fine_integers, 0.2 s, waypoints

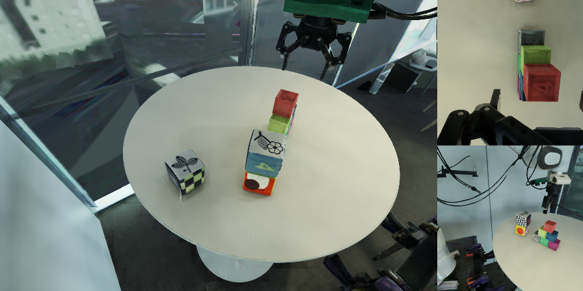R 613 -5 247, 1 3 -100, 88 48 3, 87. Camera 316 435 504, 58 -37 -72, -55 -84 -1
61329,-509,24711,-15973,-26975,-576,8714

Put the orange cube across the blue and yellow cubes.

60261,-1248,24530,-15980,-26985,69,8760
